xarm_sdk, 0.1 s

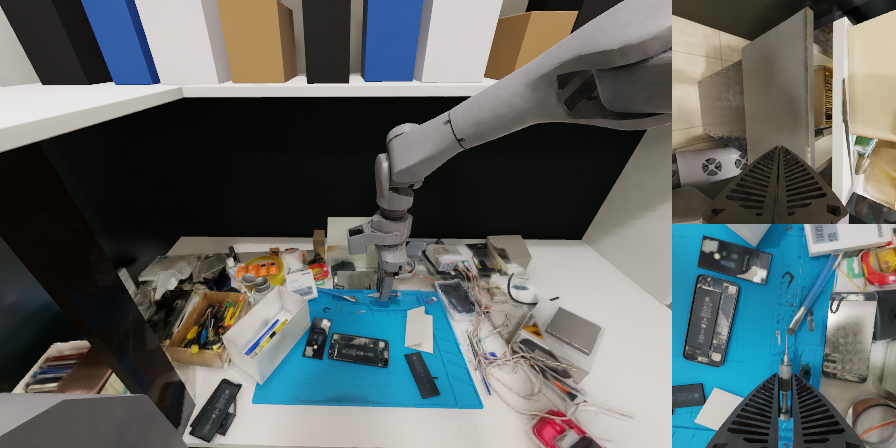R 264 -86 296, -1 0 -100, 100 8 -1, 15. L -129 440 195, 71 -3 -71, 71 -3 71, 0. Base. Camera -231 26 831, 84 1 -54, 1 -100 -1
right.set_servo_cartesian([263.9, -86.0, 296.3, -179.5, 0.0, 94.8])
right.set_gripper_position(103)
left.set_servo_cartesian([-129.2, 440.2, 195.4, 134.9, 0.1, 87.5])
left.set_gripper_position(0)
base.move(0.0, 0.0, 0.0)

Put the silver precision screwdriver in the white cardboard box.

right.set_servo_cartesian([252.8, -59.0, 317.7, -179.5, 0.0, 102.2])
right.set_gripper_position(0)
left.set_servo_cartesian([-129.2, 440.4, 195.3, 134.9, 0.1, 87.5])
base.move(0.0, -0.1, 0.0)
